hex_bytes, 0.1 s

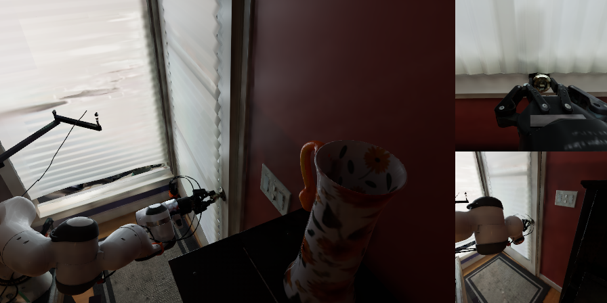R -59 1027 1012, 91 2 42, 3 -100 -1, 50. Camera 1178, 0 60 80, 100 -1 0

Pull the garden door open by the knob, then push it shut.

7FD80084980580E7FFE47
